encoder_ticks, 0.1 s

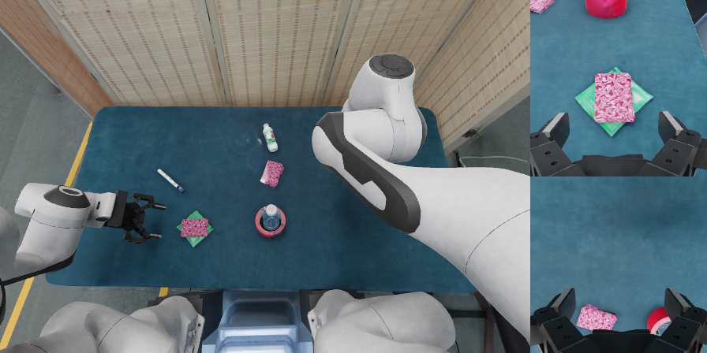R joints 16 -20 -16 -146 -6 126 50, 416 -254 253, 0 1 -100, -100 1 0, 82. L joints -21 -3 52 -158 -39 121 108, 287 285 108, -5 -70 -72, -100 4 3, 80. Camera 104 -49 903, 37 0 -93, -4 -100 -2
2226,1815,1868,386,1975,3483,2615,82,1814,2009,2639,250,1607,3425,3279,80

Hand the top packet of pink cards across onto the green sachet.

2226,1818,1868,387,1975,3483,2617,83,1874,1875,2627,227,1714,3414,3178,80
